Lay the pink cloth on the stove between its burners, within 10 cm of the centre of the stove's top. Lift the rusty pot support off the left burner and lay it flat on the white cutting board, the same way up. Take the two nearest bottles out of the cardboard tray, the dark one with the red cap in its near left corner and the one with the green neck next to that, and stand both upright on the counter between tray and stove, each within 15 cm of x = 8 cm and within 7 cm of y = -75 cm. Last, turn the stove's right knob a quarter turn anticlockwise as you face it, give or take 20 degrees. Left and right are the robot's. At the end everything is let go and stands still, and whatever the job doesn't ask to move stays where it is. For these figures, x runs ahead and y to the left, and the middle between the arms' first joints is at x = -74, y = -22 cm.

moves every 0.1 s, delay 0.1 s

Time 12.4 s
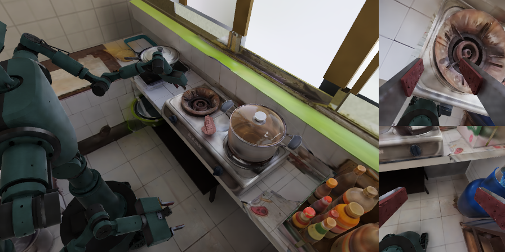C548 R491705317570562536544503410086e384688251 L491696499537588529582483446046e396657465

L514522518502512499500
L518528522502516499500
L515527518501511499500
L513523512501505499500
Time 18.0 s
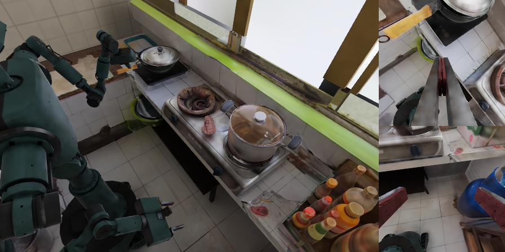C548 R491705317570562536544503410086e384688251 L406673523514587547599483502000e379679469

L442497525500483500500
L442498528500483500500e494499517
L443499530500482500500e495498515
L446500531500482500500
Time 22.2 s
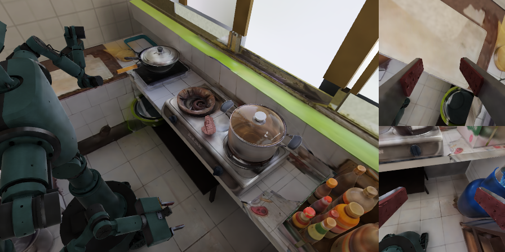C548 R491705317570562536544503410086e384688251 L311689567469587539552481583047e353683496

L554477476499515500500e517497493
L555484474499516500500
L557488473499517500500
L559493472498518500500
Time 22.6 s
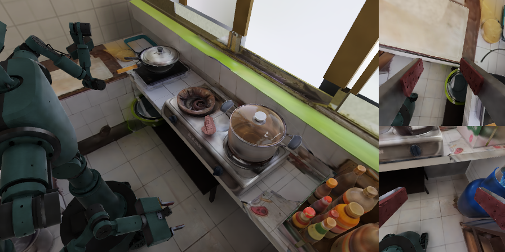C548 R491705317570562536544503410086e384688251 L338680554480587544572483567047e362682490

L557496471498518500500
L557498470498518500500
L557499470498518500500
L558499470498519500500
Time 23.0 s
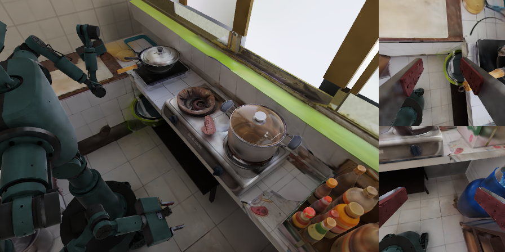C548 R491705317570562536544503410086e384688251 L360678543491588546586484548047e370681481

L558499470499519500500e523492462
L558499471498518500500e522491460
L558500471498518500500
L559501474499519500500
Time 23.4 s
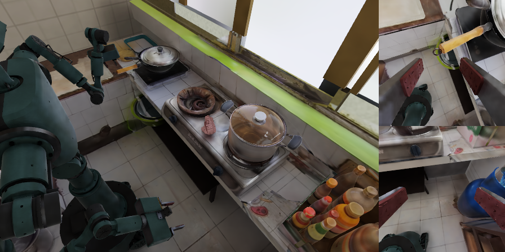C548 R491705317570562536544503410086e384688251 L385678530504590544596485522047e379678466

L560503476498519500500
L561505478498519500500
L561507480498519501500
L561508483498518501500
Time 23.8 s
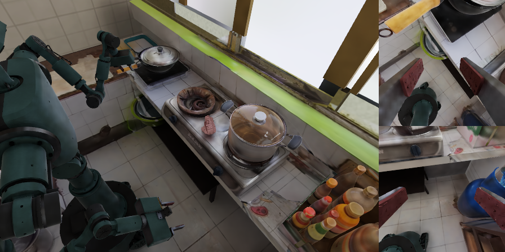C548 R491705317570562536544503410086e384688251 L415680519516591538599486491047e384675456

L562509486499518500500
L562511488499519500500
L561512489498518500500
L562513490498518500500
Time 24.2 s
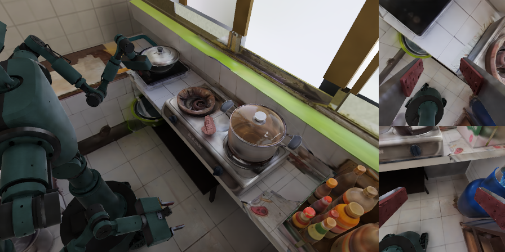C548 R491705317570562536544503410086e384688251 L443685514526592530592486464047e387670456

L563512491498518500500
L562511491498518500500
L562511491499519500500
L554509493499516500500
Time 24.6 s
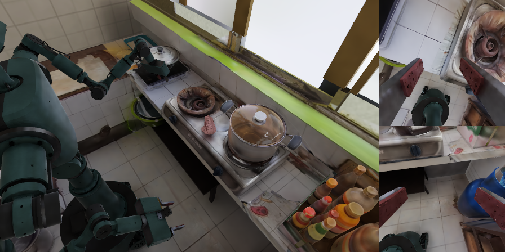C548 R491705317570562536544503410086e384688251 L467690509532593521581485443047e392663461

L548507494499513500500
L535504496499510500500
L524502498500507499500
L512501499500503499500
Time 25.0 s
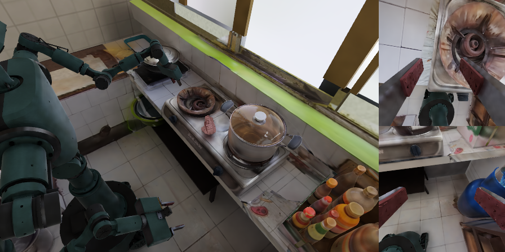C548 R491705317570562536544503410086e384688251 L485694506535593513568484429047e397653468

L503498500
hold
hold
hold
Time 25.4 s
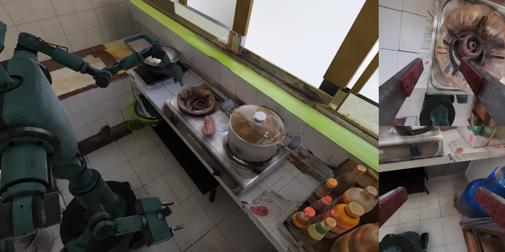C548 R491705317570562536544503410086e384688251 L487694506536593513567484428047e398651469

L503508501501500501500
L506516502
L510524503502500501500
L513531504503500501500
L511528504
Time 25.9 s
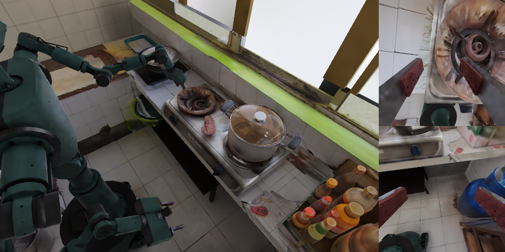C548 R491705317570562536544503410086e384688251 L490703507534593515567487427047e398650471

L508521504
L506516504
L505513503
L503505502
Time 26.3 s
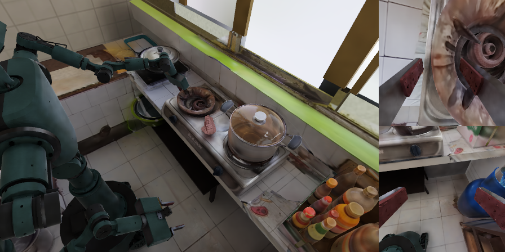C548 R491705317570562536544503410086e384688251 L494713509534593515567488427047e399646474

hold
hold
hold
hold
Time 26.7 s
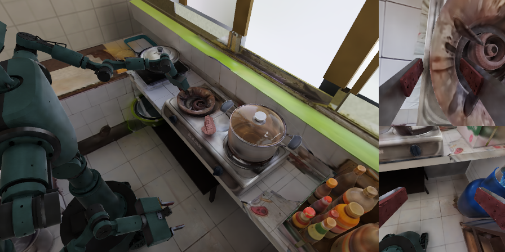C548 R491705317570562536544503410086e384688251 L494713509534593515567487427047e400644475

L501501500501500501460e502495501
L501501500501500501460e502494502
L500499500500500500468
L500500500500500500471
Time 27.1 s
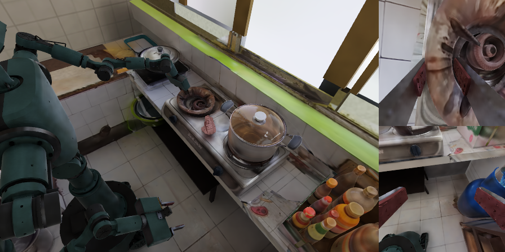C548 R491705317570562536544503410086e384688251 L495713508534593516568488427030e400643475

L500501501500500500471
L500500501500500500471
hold
hold
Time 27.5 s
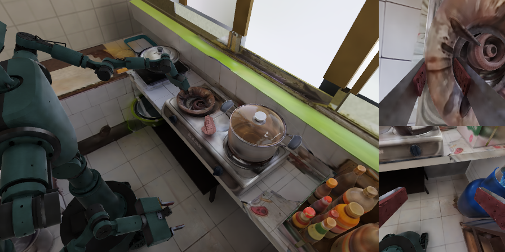C548 R491705317570562536544503410086e384688251 L495713509534593516568488427030e400643475

L500490500
L500481499
L499472499
L497465499
L491464499
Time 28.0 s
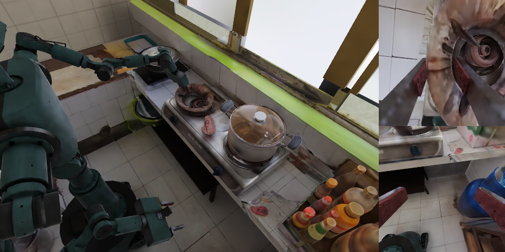C548 R491705317570562536544503410086e384688251 L493704509532593516567489427030e400644474

L486465498
L487474498
L491482498
L496492499
